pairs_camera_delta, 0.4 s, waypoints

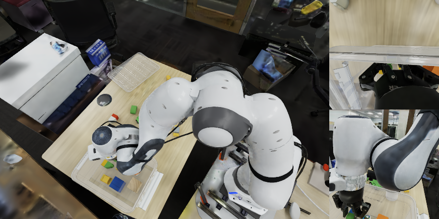R -248 249 904, -10 46 88, 88 45 -14, 44. Camera 939, 0 -51 -86

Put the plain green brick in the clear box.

position x=+14 y=-45 z=-73 rotation rx=+0.2 ry=-0.4 rz=-0.4 grip=+1
